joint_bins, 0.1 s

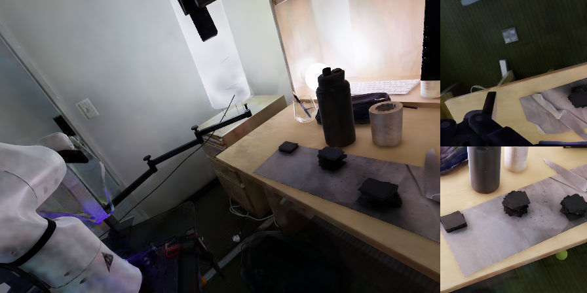R joints -6 -25 -1 -123 -15 102 -5, 428 -120 471, 4 -26 -97, 2 97 -25, 88. Camera 387 -373 457, -1 91 -42, 91 -17 -38

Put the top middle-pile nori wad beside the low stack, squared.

131 131 128 129 131 130 126 255
